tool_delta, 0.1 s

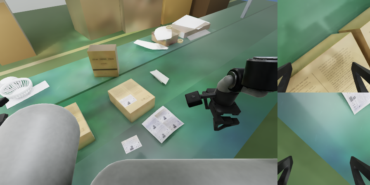R 255 406 276, 2 100 -4, 4 4 100, 89. L -548 537 313, 25 92 31, 96 -27 2, 90. Base. Camera 640, -1 71 70, 100 1 0

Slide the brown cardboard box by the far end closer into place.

R500500500500500500500 L496504499499500499499 B500500500
